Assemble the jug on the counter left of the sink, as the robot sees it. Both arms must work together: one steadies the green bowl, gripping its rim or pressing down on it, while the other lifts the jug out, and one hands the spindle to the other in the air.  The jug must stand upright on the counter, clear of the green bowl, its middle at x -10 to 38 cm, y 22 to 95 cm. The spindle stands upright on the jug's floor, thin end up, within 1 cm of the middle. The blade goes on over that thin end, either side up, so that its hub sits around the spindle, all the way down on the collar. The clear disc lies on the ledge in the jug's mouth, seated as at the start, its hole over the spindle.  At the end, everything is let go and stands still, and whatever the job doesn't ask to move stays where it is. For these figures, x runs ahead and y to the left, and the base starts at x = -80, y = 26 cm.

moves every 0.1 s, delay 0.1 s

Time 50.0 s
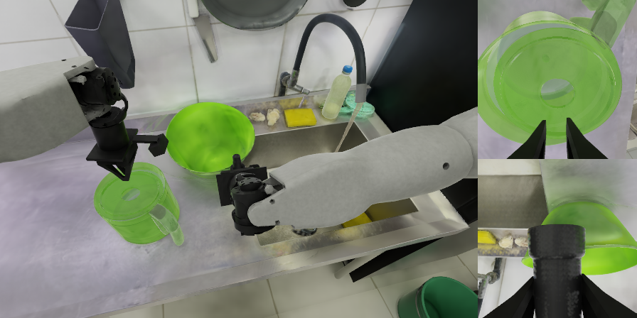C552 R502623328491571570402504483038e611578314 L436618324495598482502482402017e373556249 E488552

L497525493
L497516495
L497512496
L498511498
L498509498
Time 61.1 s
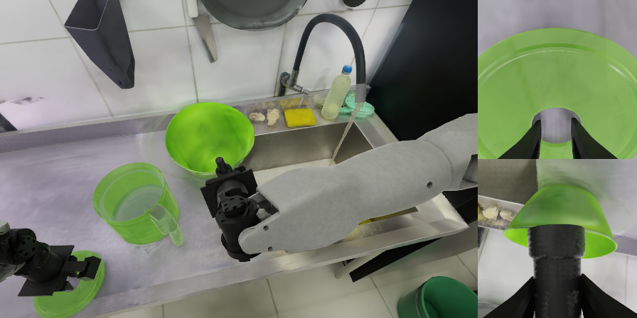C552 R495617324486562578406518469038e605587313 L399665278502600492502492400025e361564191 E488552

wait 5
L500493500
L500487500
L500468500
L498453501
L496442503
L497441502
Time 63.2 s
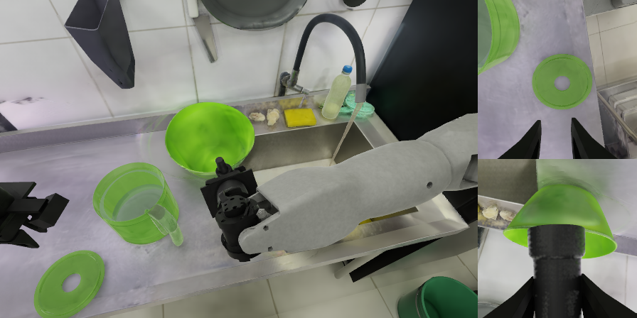C552 R495617324486562578406518469038e605587313 L415608287509599491495491400025e361557195 E488552

L531484521501504496500e501510534
L531486520501504495500e502511534
L535490519499504494500e503511536
L538495518498504494500
L537492518499504495500
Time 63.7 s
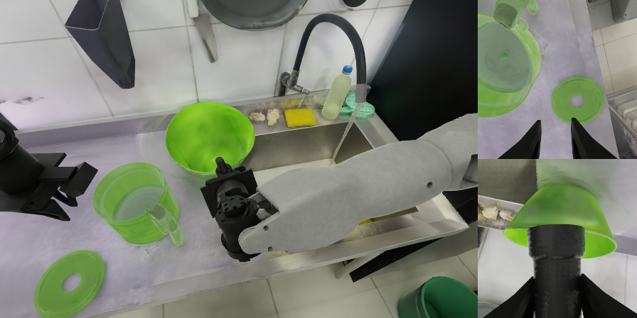C552 R495617324486562578406518469038e605587313 L430602296516598491489493401025e362560211 E488552

L533487519500504495500
L531485520501504495500
L532485520501504496500
L533486520500504496500e508492534
L533485520500504495500e509489534
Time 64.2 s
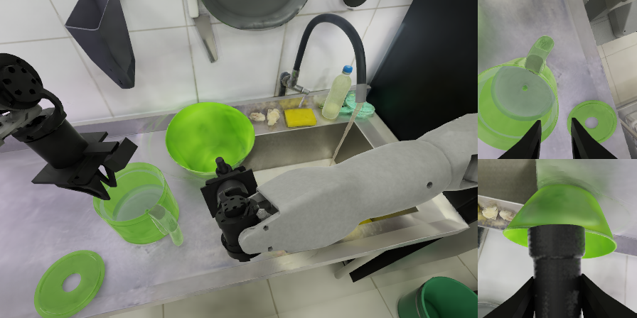C552 R495617324486562578406518469038e605587313 L444598303522597490483493402025e365563226 E488552

L533482522501504495500
L533480524503504495500
L534484521502504495500
L532487519500503495500e512488531
L532487519500503495500e513485531
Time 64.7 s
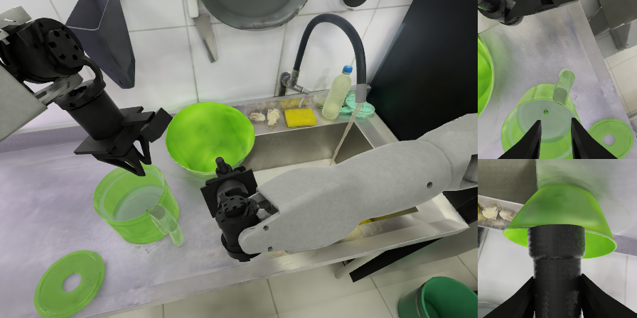C552 R495617324486562578406518469038e605587313 L459592312530595488476495403025e370561242 E488552

L532482521501504496500
L533480522503504496500
L534486520501504495500
L533489518500504495500e517489528
L530491517501503496500e516487525
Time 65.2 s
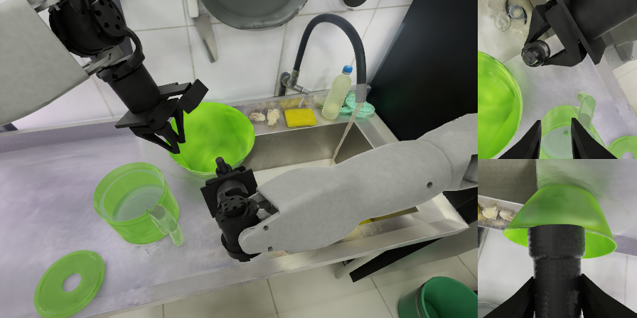C552 R495617324486562578406518469038e605587313 L475587321537592486471498404025e377558255 E488552

L520489511501502498500
L514497506
L510508502
L508513500e502496502
L507512498500501499500e501495501
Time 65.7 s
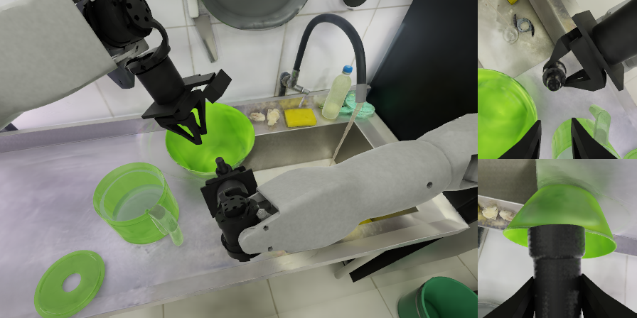C552 R495617324486562578406518469038e605587313 L483588325539591486469499405025e382556262 E488552

L507506498
L507498500
L506501500
L506504499
L505505499
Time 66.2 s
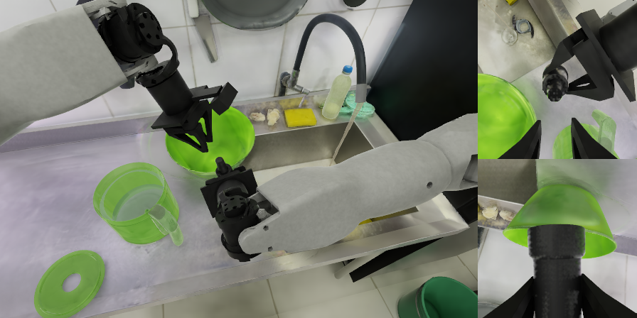C552 R495617324486562578406518469038e605587313 L486592325540591486468500405025e382556263 E488552

L505505498e501494502
L503502499e501493501
L502497500
L502492501
L501495500
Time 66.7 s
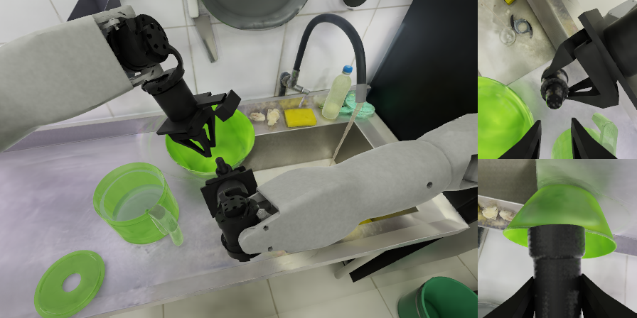C552 R495617324486562578406518469038e605587313 L487594325540591486468499405025e383556263 E488552

L501497500
L501498500
L501497500
L500498500
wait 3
L504508499500500499519
L507517498499500498519
L506515497499500499512
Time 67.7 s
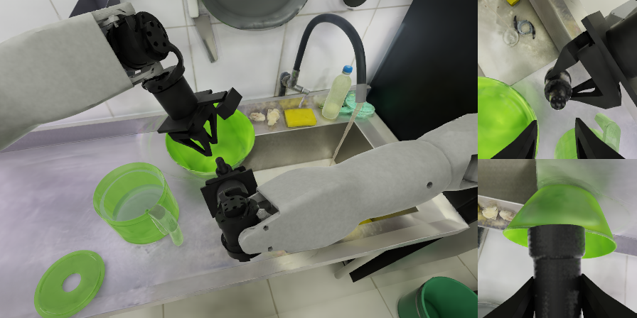C552 R495617324486562578406518469038e605587313 L488594325541590487468501405037e383556263 E488552

L505515496
L506513497
L505509499
L504509499
L504510499
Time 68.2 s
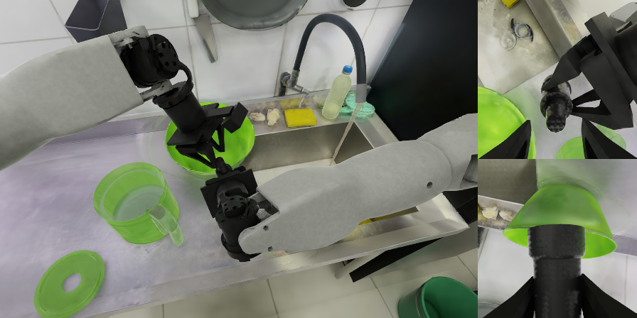C552 R495617324486562578406518469038e605587313 L491601324542590486468500405043e384559264 E488552

L504510498
L503507498
L502506499
L502507500
L503508499
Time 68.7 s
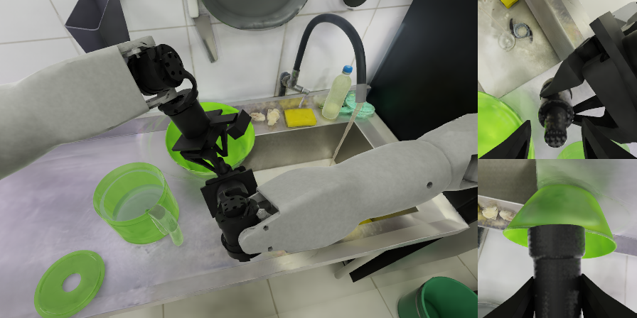C552 R495617324486562578406518469038e605587313 L492604323542590486468500405043e384560264 E488552

L503509498
L502506499
L501503500
hold
hold
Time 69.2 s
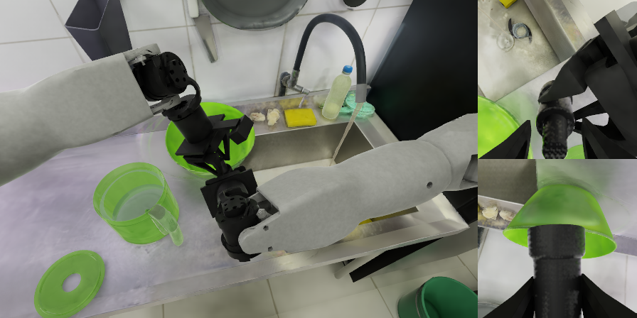C552 R495617324486562578406518469038e605587313 L493606323542590486468500405043e385561265 E488552

hold
hold
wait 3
L500499500500500500495
L500499500500500500495
L500499500500500499490
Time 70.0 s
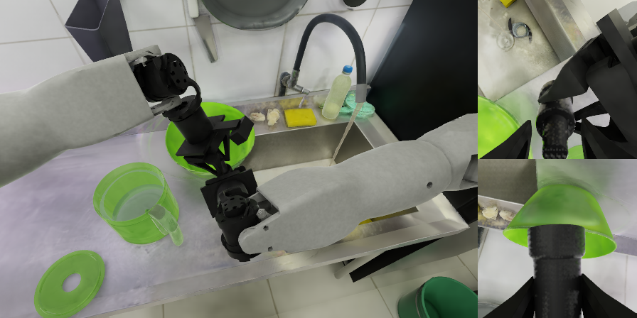C552 R495617324486562578406518469038e605587313 L493607323541590486468500405040e385562265 E488552

L500499500500500499490
L499499500500500500490
L499498500500500500490
L499498500500500500490
L499498500500500500490
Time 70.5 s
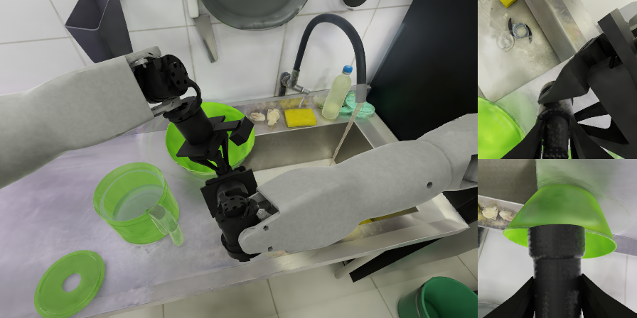C552 R495617324486562578406518469038e605587313 L493607323542590486468500405019e385562265 E488552

L500498500500500500491
L500499500500500500495
L500499500500500500495
L500499500500500500495
L500498500500500500505
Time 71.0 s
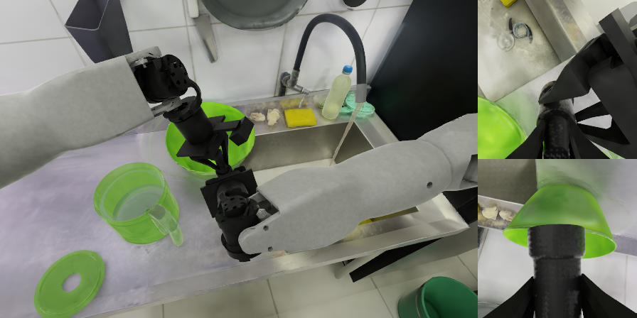C552 R495617324486562578407518469038e605587313 L493607323542590486468500405019e385562265 E488552

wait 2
R500499500500500500540
R500499500500500500540
R500499500500500500540
R500499500500500500520
R500499500500500500508
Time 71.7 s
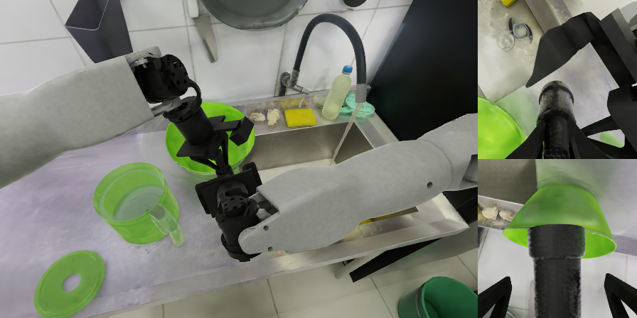C552 R495617324486562578407518469084e605587313 L493607323542590486468500405019e385562265 E488552

hold
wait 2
R504513497
R507528495
R511538493
R508525495e511524484
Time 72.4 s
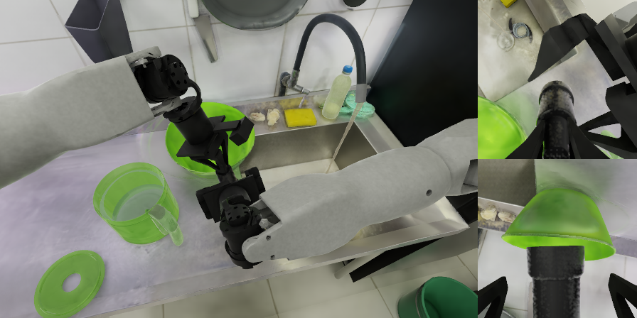C552 R496625321485561578407518468088e608591310 L493607323542590486468500405019e384562264 E488552

R510521499498501500500e514524482 L485498500500498502500
R514528498496501499500 L470496499500496504500
R519538496494502498500 L459493500501495505500
R513523499497502499500e513517483 L470494501501496504500
R515516502494503498500e515514484 L473495500501496504500
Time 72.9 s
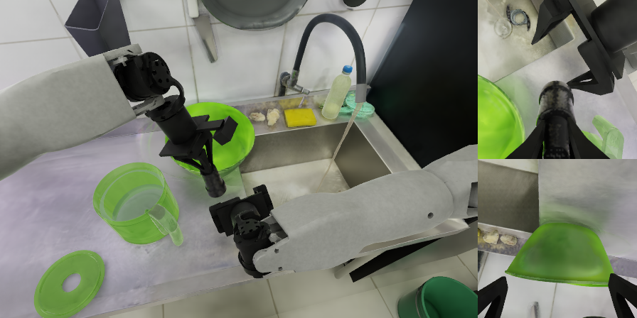C552 R501636321487565575407517469088e614598304 L483606323538592488472499404019e380560259 E488552

R521520503490503497500 L470495498500496504500
R526524505488504496500 L463494498500495505500
R520513507493504497500 L470495501501496503500
R517511507493503498500 L472494500501496503500
R519515505490503498500 L468495498500496504500
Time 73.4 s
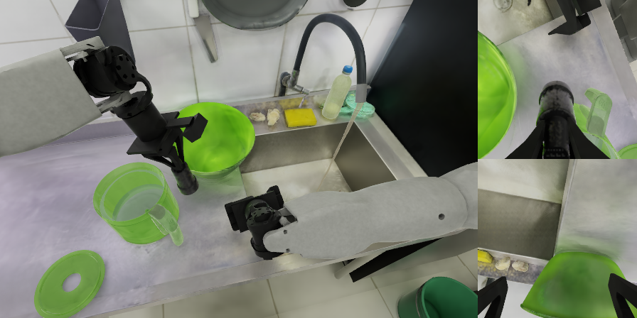C552 R511645323494575566405517472088e622600298 L469605323533594491479498402019e375556251 E488552

R524518505489504497500 L462493499500495505500
R520512507494503497500 L472494500501496504500
R518513506493503498500 L472494501501496504500
R521516505490503497500 L468495499500496504500
R524518506488504497500 L462494499501495505500
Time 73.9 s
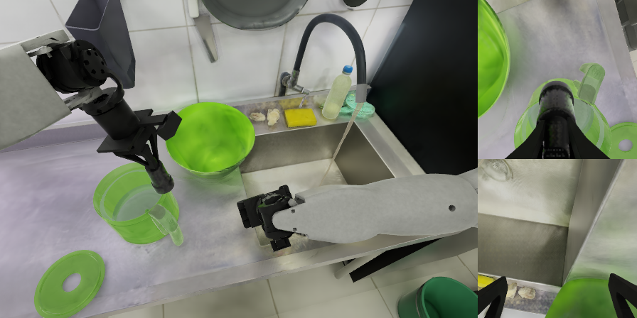C552 R519652325499585553405515473088e628598296 L456603322526596493484497401019e371554244 E488552

R519512507493504497500 L470495501501495503500
R519512506493503498500 L473504500501496503500
R522516505490503497500 L472514499500496504500
R524518506488504497500 L469518498500496504500
R528518510489505496500 L479525498500497502500
